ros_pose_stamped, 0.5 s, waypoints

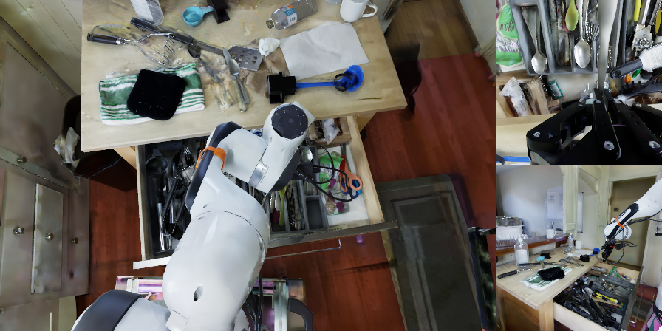R 457 -193 66, 22 1 -97, -4 100 0, 8. Camera 123 -124 933, 31 0 -95, 2 -100 0
pose: {position: {x: 0.4571, y: -0.1931, z: 0.0663}, orientation: {x: -0.020, y: 0.993, z: 0.002, w: 0.113}}
gripper: {position: 0.0077}

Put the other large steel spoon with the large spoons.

pose: {position: {x: 0.4234, y: -0.2104, z: -0.0620}, orientation: {x: -0.024, y: 0.992, z: -0.005, w: 0.127}}
gripper: {position: 0.0004}
